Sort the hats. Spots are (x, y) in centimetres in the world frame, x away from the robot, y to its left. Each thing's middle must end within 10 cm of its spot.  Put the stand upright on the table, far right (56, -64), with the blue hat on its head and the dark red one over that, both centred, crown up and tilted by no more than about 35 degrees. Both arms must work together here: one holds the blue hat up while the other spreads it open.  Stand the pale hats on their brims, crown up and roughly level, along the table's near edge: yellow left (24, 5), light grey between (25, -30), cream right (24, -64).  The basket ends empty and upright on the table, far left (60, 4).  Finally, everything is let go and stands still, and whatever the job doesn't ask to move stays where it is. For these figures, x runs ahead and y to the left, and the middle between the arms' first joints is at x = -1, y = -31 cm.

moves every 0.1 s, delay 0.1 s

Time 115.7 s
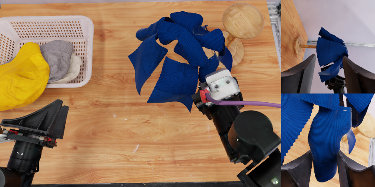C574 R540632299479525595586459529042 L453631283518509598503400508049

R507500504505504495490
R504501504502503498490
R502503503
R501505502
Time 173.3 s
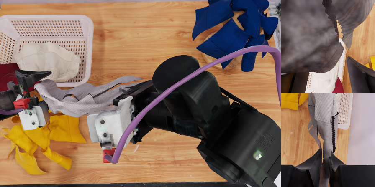C574 R489611282420552528488439578012 L445638298576545547513561422064

R498499498
R498499497
R498498497
R497498497
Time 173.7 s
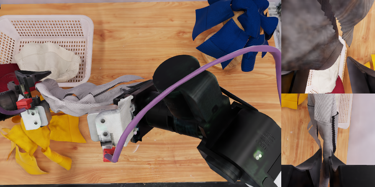C574 R489611282420553529488439578012 L444638298574546549513562422064

R497498497
R497498497
R498498498
R498498498
R498498498
R498498498
R498499498
R498498498
R498499498
R498499498
R498499498
R498499498 L501500499500500500460
R498499498 L501500499500500500460
R498499498 L501500499500500499460
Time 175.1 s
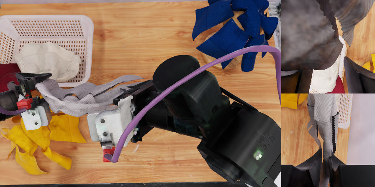C574 R489611282420553529488439578012 L444638298574547549512562422040

R498498498 L501500499500500499473
R498499498 L501500499500500499476
R497499498 L501500500500500499479
R497499498 L501500500500500500479
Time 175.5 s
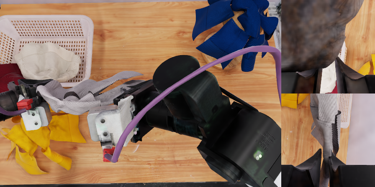C574 R489611282420553529488439578012 L444638298574547548512562422022

R497498498 L501500500500500500479
R497498498
R497498498
R497498498
R497498498
R497498498
R497498498
R497498498
R497498498
R497498498 L501499500500500500527
R497498498 L501500500500500500527
R497498498 L501499500500500499525
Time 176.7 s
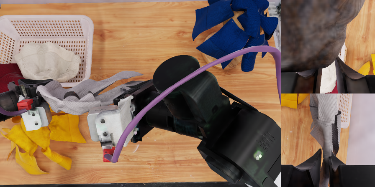C574 R489611282420553529488439578012 L444638298574547548512562422034

R498499499
R498499499
R498499499
R498499499
R498499498 L501499500500503495500
R498499499 L501498500501506492500
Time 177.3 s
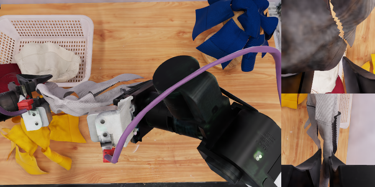C574 R489611282420553529488439578012 L444639298574547548512562422048

R498499499 L501498500501508488500
L500500501501510486500
R501501502 L499502500500510486500
R504502504 L497502500499508488500
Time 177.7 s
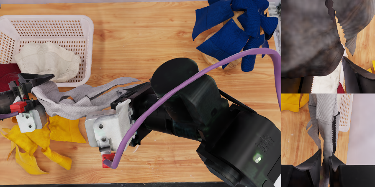C574 R487610280418551526487439578012 L446638298582539543511563423048

R506503506499504498490 L497500499500506491500
R508505506499504497490 L497496499500503494500
R508505506499505497490 L496495500501501495500
R508506506499504497490 L495495501500500496500
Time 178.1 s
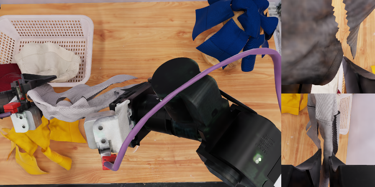C574 R487609280417550525487438577012 L447639298586534538510562422048

R507506506499504497490 L494495502500500496500
R507506506499504497490 L495496502
R506506504499504497490 L496496503
R505507503499503497490 L498495502
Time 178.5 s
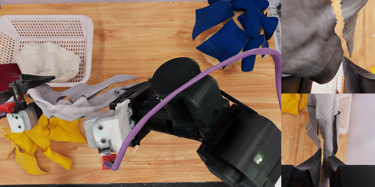C574 R487609280417550526487438577012 L446639297588531537512560421048

R504506502499502498490 L499496502
R503505501 L499498501
R502505500
R501504499
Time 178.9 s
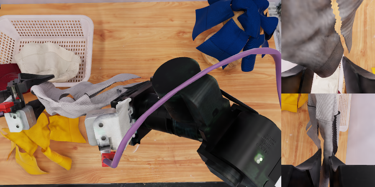C574 R488610281419551528488438578012 L445638298588530537512561422048

R500504499
R500504499
R500503499
R500502499
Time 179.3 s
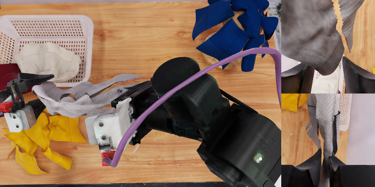C574 R488610281419551528488438578012 L445638298588530537512561422048

hold
hold
hold
hold
